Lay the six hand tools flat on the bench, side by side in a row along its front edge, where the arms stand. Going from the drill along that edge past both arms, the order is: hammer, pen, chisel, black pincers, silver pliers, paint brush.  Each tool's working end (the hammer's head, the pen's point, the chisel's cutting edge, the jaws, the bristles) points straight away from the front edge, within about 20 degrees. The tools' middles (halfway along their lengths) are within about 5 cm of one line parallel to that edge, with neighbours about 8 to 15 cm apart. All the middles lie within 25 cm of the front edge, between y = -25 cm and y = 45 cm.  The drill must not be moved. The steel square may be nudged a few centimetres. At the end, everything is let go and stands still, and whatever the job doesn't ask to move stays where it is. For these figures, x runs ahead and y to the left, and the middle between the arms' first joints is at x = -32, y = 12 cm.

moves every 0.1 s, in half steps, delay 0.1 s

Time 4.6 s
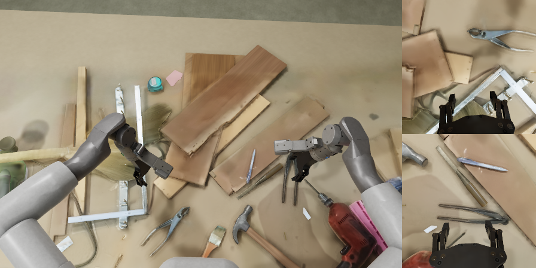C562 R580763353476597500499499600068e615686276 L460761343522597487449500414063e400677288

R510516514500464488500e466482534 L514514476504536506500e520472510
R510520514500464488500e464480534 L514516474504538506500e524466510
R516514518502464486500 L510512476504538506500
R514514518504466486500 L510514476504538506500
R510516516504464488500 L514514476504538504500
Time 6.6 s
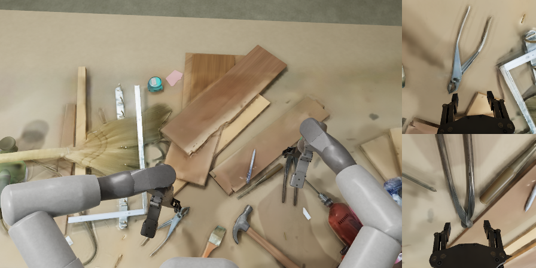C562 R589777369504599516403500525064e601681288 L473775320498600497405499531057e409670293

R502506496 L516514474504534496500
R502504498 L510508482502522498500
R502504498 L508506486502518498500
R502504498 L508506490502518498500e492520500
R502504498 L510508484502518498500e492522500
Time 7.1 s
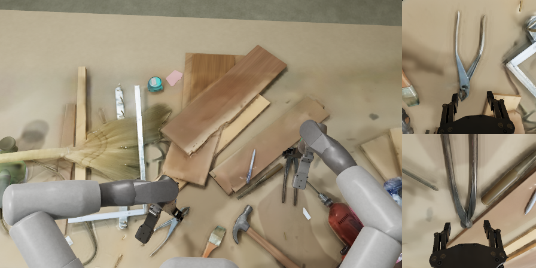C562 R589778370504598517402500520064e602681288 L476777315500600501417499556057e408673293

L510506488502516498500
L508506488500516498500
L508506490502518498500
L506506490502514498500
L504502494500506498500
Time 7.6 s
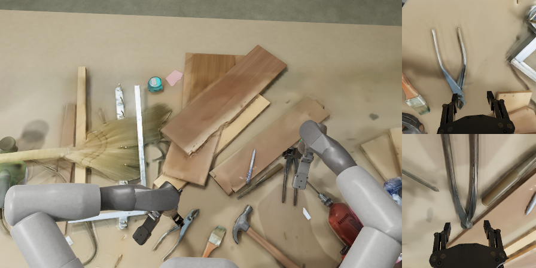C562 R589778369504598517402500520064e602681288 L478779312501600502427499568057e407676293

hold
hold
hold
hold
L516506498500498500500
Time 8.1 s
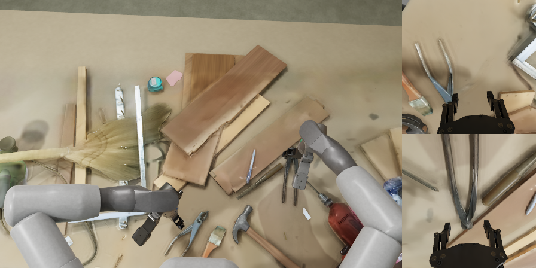C562 R589778369504598517402500520064e602681288 L478779312502600502428500569057e407677294

L532510494500496500500
L544514490500494500500
L548516490500494500500
L548516490500494500500
L548516490500494500500
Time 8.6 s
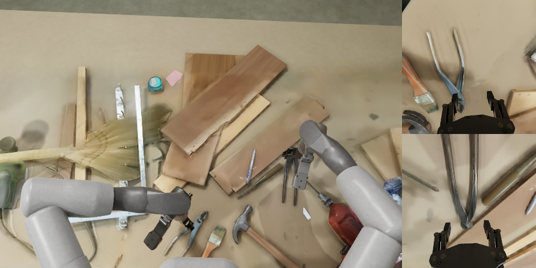C562 R589778369504598517402500520064e602681288 L487782310502600502424500565057e415678298

L538524492
L528530494500498500500
L514534498
L504536500
L498528498e500528504
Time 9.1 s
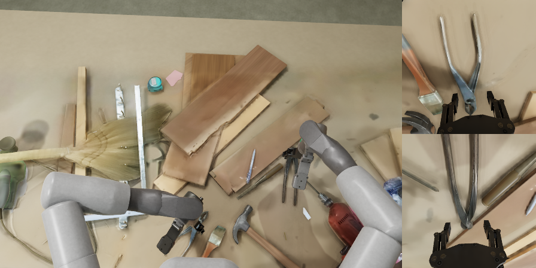C562 R589778369504598517402500520064e602681288 L495788308502600503423500564057e422682302

L498520498e498522502
L498514496500498500460
L496514498500498502460
L490512502500500504460
L486508504502498504475
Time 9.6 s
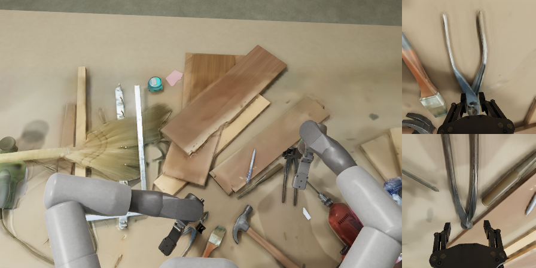C562 R589778369504598517402500520064e602681288 L496790308504600502423502564018e422685303

L492502502502498502489
hold
hold
hold
L498488500
L500474500
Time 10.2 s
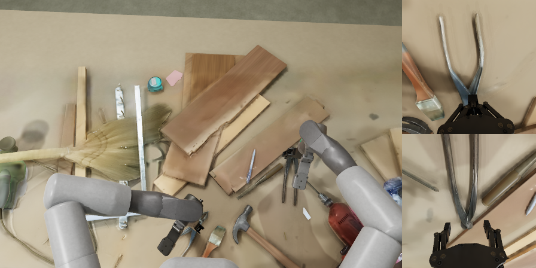C562 R589778369504598517402500520064e602681288 L494791308502600503422500563000e422684303

L502466502
L502462502
L502476502
L502490502
hold
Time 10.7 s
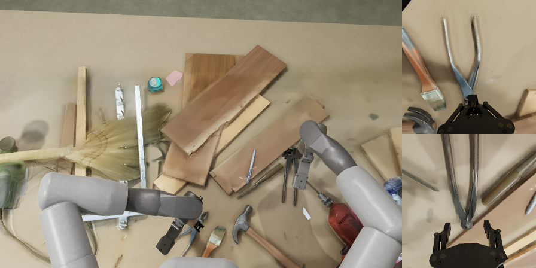C562 R589778369504598517402500520064e602681288 L494785308502600503422500563000e421681302

hold
L504498500500502500540
L508500498500502500540
L512502498500500500540
L512502496500500500527
L512504496498500500515
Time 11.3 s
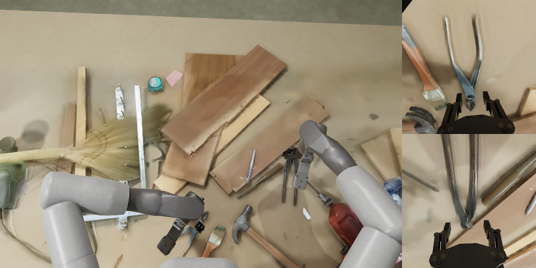C562 R589778369504598517402500520064e602681288 L495784308502600503423500563041e422681302

L510506496498500500506
L508514498
L506522498
L504528498
L500530498
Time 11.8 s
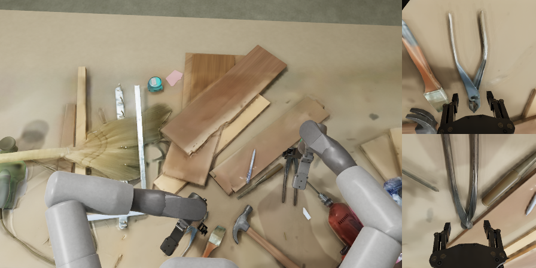C562 R589778369504598517402500520064e602681288 L497787307502600503423500563056e424682303

L500524498
L500518498
L500510498500500500460
L500506498500500500460
L500504498500500500460
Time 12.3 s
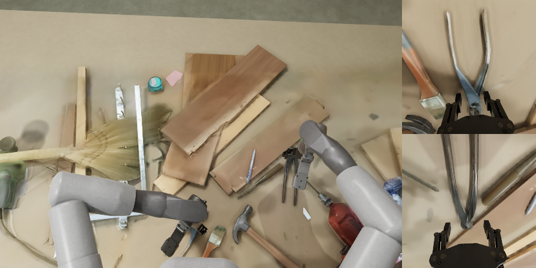C562 R589778369504598517402500520064e602681288 L497791307502600503422500563038e425685304

L500504498500500500470
L500504498500500500470
L500504498500500500470
L500490498
L500478498
L502466500
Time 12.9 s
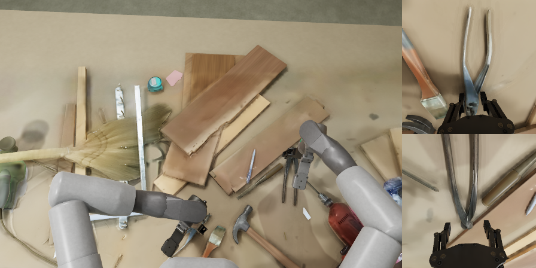C562 R589778369504598517402500520064e602681288 L497790307502600502422500563031e425685304

L502460504
L502474504
L502488504
L502496502
hold
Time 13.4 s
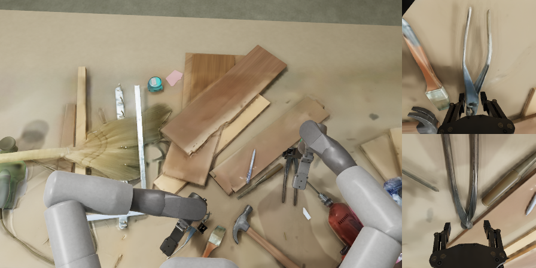C562 R589778369504598517402500520064e602681288 L497785307502600502422500563031e424681303

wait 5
L496500504500488500490
L490502506500476500490
L486504510500466500490
L482504510500462502490
L482506510500462502490
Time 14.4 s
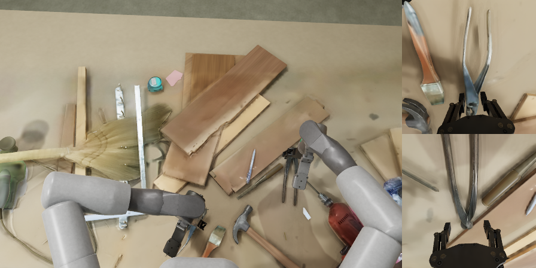C562 R589778369504598517402500520064e602681288 L496784309502600503412500547031e422681302

L482506508498462500490
L480508508498460500490
L480506510500460500490e496490496
L482510508500462500490e500488498
L480512514502466502490
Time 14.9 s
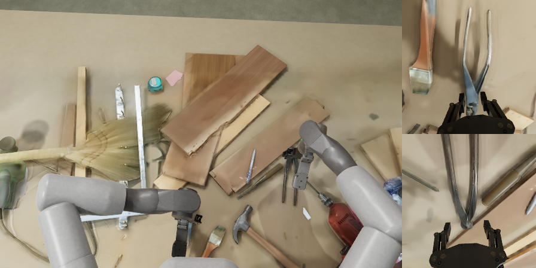C562 R589778369504598517402500520064e602681288 L492786311501600503401500513031e420681301

L488510506500480502490
L490514504498488500490
L492516502498490500490
L490518504500490500490e508494502
L494516502500492500490e510490502
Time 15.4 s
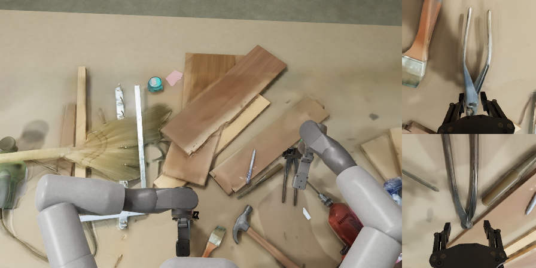C562 R589778369504598517402500520064e602681288 L489788313500600503400500498031e419682301

L494516504
L498516502
L498514500
L498508500500500502516
L498504500500500500516
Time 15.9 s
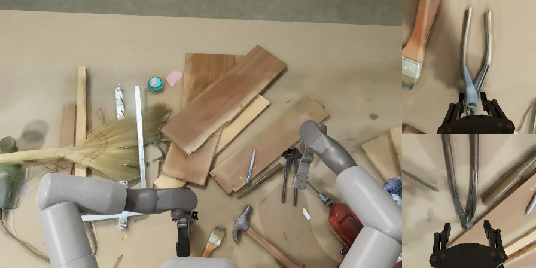C562 R589778369504598517402500520064e602681288 L488791313500600503400500495032e420681302

L498504500500500500513
hold
L498504498
hold
hold
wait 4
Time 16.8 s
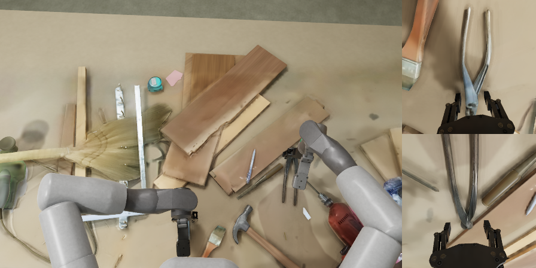C562 R589778369504598517402500520064e602681288 L488791313500600503400500495045e421681302

L506478494500504500500
L510456488500508500500
L524448480502516500493
L532456472502522500493
L538474462502528498495
L538486460502530498500e536474506
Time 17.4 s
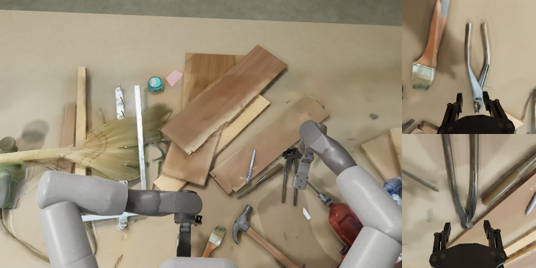C562 R589778369504598517402500520064e602681288 L493783308500600504400499507040e423677302

L538492456502530500500e544476508
L534492458502530502500
L536494458502530500500
L536494464502526498500
L524494474502516498500
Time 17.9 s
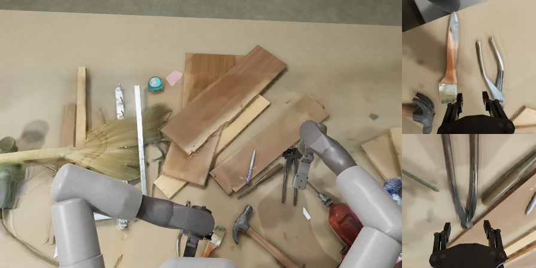C562 R589778369504598517402500520064e602681288 L501782298501600505405499532039e432673303

L520496478500514500500
L520496480500516500500
L520496482502514500500e526486500
L516496484502510500500e524486500
L508496490500508500500
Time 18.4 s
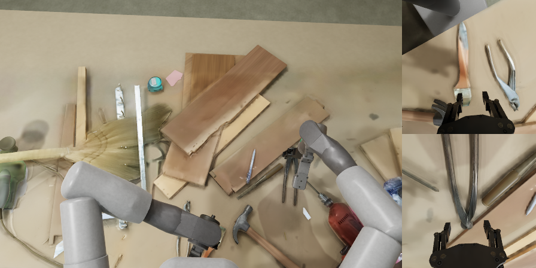C562 R589778369504598517402500520064e602681288 L507781292502600506410500544039e437672304

L508498490500508500500
L510498490500508500500
L512496488502508500500
L512496490502508498500
L508496492500506498500
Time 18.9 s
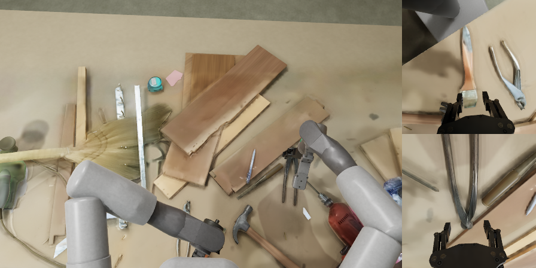C562 R589778369504598517402500520064e602682288 L509781290502600506413499549039e440671304

L504498496
L502498498
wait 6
R500516500 L502512500
R502532502 L502526500500504500500
R502544500 L500538500
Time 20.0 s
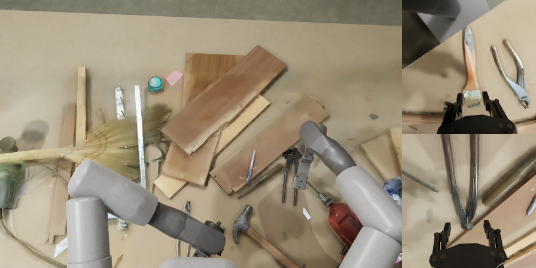C562 R590780370504598517402500520064e602682288 L510782289504600506414500552039e441672305

R502548500 L498542498
R500544498 L498538498
R500538498 L496534500e500538508
R500526500 L498524502e494536506
R500520500 L498518498
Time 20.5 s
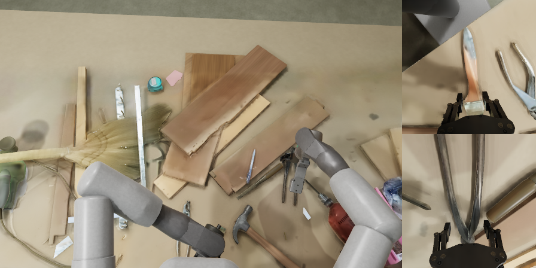C562 R590790370504598517402500520064e600688290 L510790289503600506415500553039e444678306

R500510500500500500460 L500510500500500500461
R500504500500500500460 L498508502500500500461
R500500502500500500460 L498506504500498502475
R500500500500500500460 L498504502500498502489
R500488500500500500460 L498486502500498500489e490502500
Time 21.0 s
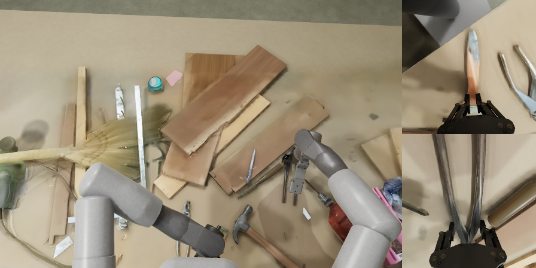C562 R590792370504598517402500520047e599688290 L510792288503600505415500553012e443680307

R500474500500500500460 L498470502500498500489e484490498
R500452502 L500456500
R500434506 L502450504
R498446508 L502468504
R498464508 L500488504
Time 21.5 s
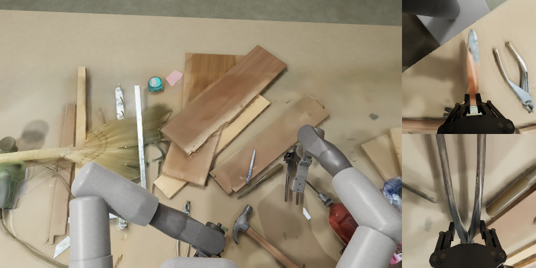C562 R590785369504599516402501520047e601685289 L510784288503600505415500552012e441677306

R498476504
R498478504
R496476504 Le506486498
R496480504 Le508486498
R498484506
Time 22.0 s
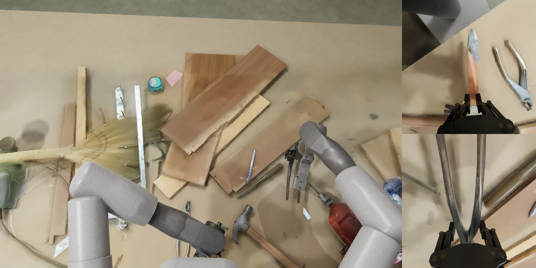C562 R590780369504599516402501520047e602682288 L510783289503600505415500552012e440675305

R498490506
R498492504
R498492504
R498492506
R498494504
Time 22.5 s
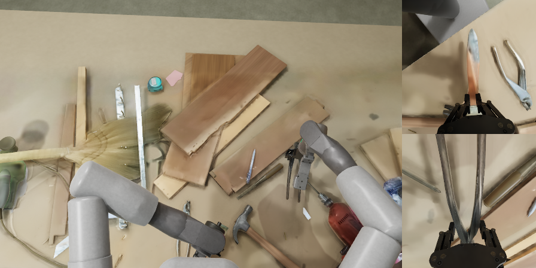C562 R590779369504599517402500520047e602682288 L510783289503600506415500552012e441675305

R498496502
hold
hold
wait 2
R486500490 L486500506500496500490
R472500480 L472500512500492500490
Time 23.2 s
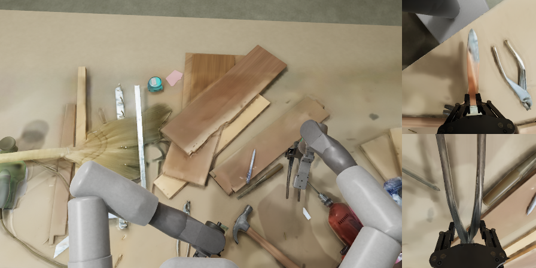C562 R590778370504598517402500520047e602682288 L510783289503600506415500552012e441674305

R458502472500498502490 L458500520500486500490
R456502470500496500490 L452500524502484500490
R454502468 L448498524502484500490
R452502466500496500490 L450498522500484500490
R454502466 L450500524500484500490
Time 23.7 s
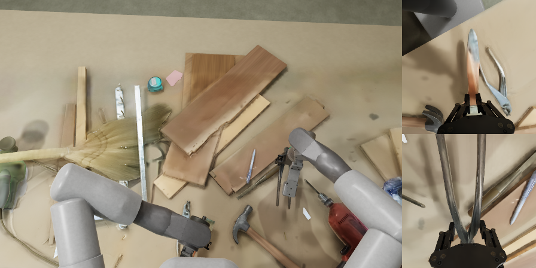C562 R579779362504598517402500519047e604679286 L499783293502600506409499542012e430673303

R454502466 L450500526500484500490
R454500466500496500490 L448500524500484500490
R452500466e508504494 L448498524500484500490
R452500468e506506496 L448498522500484500490
R450506466500498502490 L450500524502484500490
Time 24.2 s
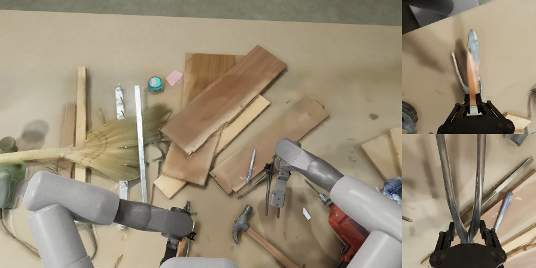C562 R567778355504598518401501516047e605678285 L486783299501600506404500528012e417672298

R450508464498496502490 L450500522502484500490e442516472
R450506464 L450500522500484500490e440522468
R450504464500496500490 L450500520498484498490
R450504464 L450500522500484498490
R450502466500496500490 L450504524500482500490
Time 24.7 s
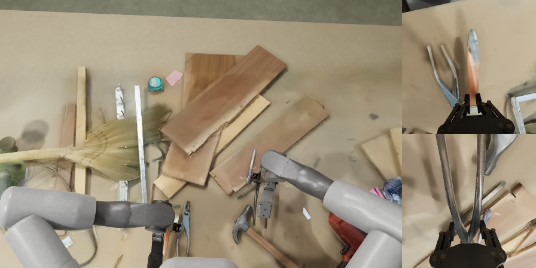C562 R556779346503598517401500515047e604678285 L474783304501600506401500515012e404675291

R450500468 L452508524500484500490
R450502466500496500490 L458518522502486500490e464532476
R450502466 L464528518502488500490e470540482
R452502464500496500490 L480534508498492500490
R450504464500494500490e486508512 L488534506
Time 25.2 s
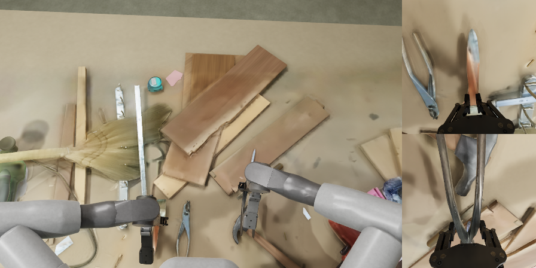C562 R544779338503598518401500513047e601677288 L464787309500600507400500503012e396680285

R450504464 L494526502
R450506464 L496520498e494528498
R450506462498496502490 L498510500500500500521e492526496
R450506462 L500504500500498500521
R452506462498496500490 L500500504500500500517
